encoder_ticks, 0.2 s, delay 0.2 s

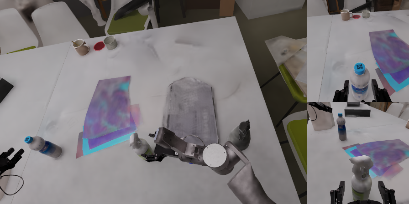R joints 1 54 -22 -122 36 20 35, 350 -38 196, 30 89 -34, 95 -32 0, 70. L joints -45 125 90 -116 -88 -21 -16, 344 514 228, 90 -13 -41, -14 -99 0, 45. Camera 127 -216 853, 51 21 -83, 2 -97 -23
2063,2661,1803,655,2453,2273,2447,70,1535,3476,3073,729,1042,1805,1869,45

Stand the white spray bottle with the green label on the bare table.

2041,2683,1826,646,2467,2262,2451,70,1535,3476,3073,729,1042,1805,1869,46
